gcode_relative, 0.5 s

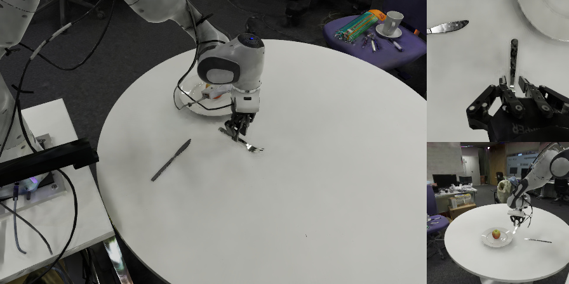R 620 -156 35, -3 -1 -100, 94 33 -3, 36. Camera 171 -817 852, 32 60 -73, 88 -47 0

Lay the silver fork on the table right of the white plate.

G91 G1 X0.7 Y0.1 Z-7.6 A-0.1 B-0.3 C-0.1 S28.3
